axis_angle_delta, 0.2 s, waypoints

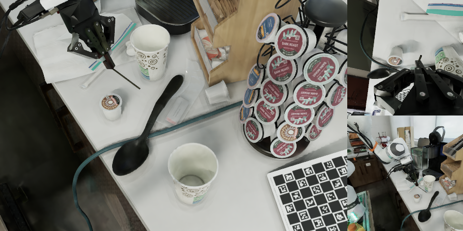R 458 -122 91, 12 -48 -87, 94 32 -4, 2. Camera 242 -663 719, 33 46 -83, 81 -59 -1

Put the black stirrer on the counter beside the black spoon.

position: 0.3 0.4 -4.5; rotation: -0.12 -0.95 -0.27 2.3; gripper: 0.0
